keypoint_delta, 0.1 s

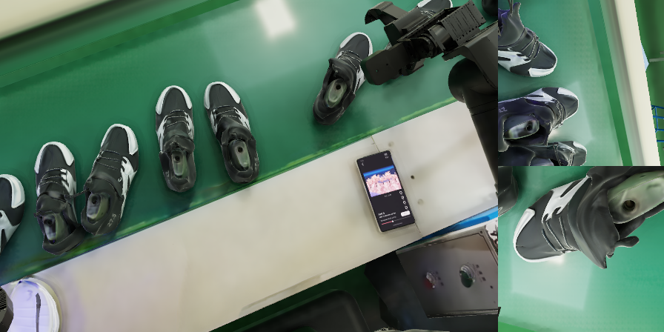R 268 853 479, -20 89 41, -53 -45 72, 94. L -447 778 -5, -2 56 83, 100 0 2, 94. Camera 943, 0 97 25, 100 0 0

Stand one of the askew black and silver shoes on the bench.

R515498528578483509535526491
